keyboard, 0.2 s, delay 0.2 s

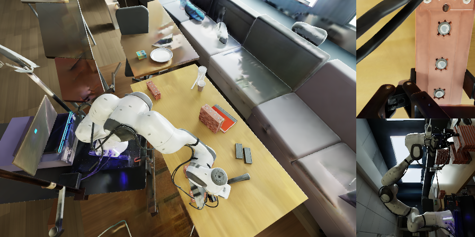R 172 1012 138, 0 100 -2, -30 2 95, 61. Camera 1173, 1 84 54, 100 -1 0

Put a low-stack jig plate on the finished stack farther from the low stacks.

> r1 x41
